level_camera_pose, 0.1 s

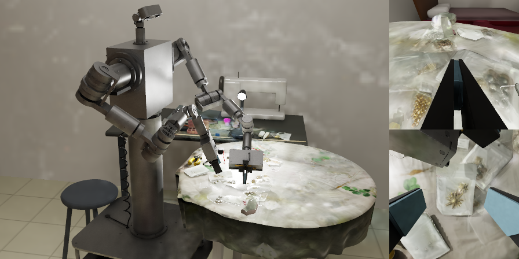R 102 805 1734, 39 92 1, 1 1 -100, 81. L 218 845 1676, -13 50 -86, -99 0 15, 0. Camera 869, 0 34 94, 100 0 0
R525701684539592501501501400081 L554711669487550414401500515000

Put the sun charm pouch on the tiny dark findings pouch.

R526704683539592500499501400082 L554711669487549414401500514000
